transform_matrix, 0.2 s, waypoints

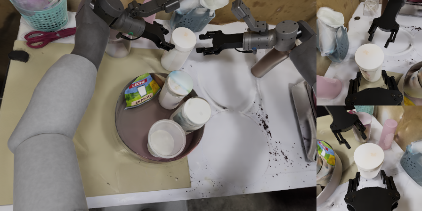R 613 -124 148, 29 77 -56, 93 -36 0, 54. L 618 -2 154, 20 -81 -55, -97 -24 -1, 54. Camera 161 197 695, 36 -23 -90, -10 -97 21
right matrix: 0.201 0.934 0.294 0.613 0.523 -0.356 0.774 -0.124 0.828 -0.002 -0.560 0.148; gripper: 0.054
left matrix: 0.125 -0.971 0.203 0.618 -0.538 -0.239 -0.809 -0.002 0.834 -0.008 -0.552 0.154; gripper: 0.054

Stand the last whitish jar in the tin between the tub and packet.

right matrix: 0.197 0.938 0.287 0.616 0.524 -0.347 0.778 -0.110 0.829 -0.003 -0.560 0.138; gripper: 0.053
left matrix: 0.134 -0.970 0.202 0.618 -0.538 -0.242 -0.807 -0.015 0.832 -0.001 -0.554 0.144
